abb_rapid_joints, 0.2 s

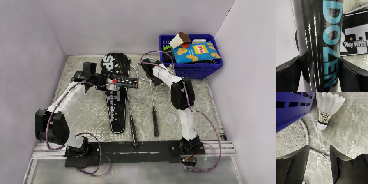R joints 28 128 107 -64 40 101, 447 -167 78, 37 -54 -76, -92 -32 -22, 42. L joints -13 84 66 -30 30 87, 378 161 188, 45 -62 -64, -75 13 -65, 65. Camera -173 8 949, 52 -3 -85, -2 -100 2
T_ROB_R: MoveAbsJ [27.7,127.9,107.0,-63.8,40.4,100.9], vmax, fine, tool0;
T_ROB_R: g_MoveTo 41.7;
T_ROB_L: MoveAbsJ [-13.4,83.6,66.0,-30.3,30.2,87.0], vmax, fine, tool0;
T_ROB_L: g_MoveTo 65.4;

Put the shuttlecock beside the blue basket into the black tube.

T_ROB_R: MoveAbsJ [26.4,135.2,114.4,-70.2,46.5,112.3], vmax, fine, tool0;
T_ROB_L: g_MoveTo 24.4;
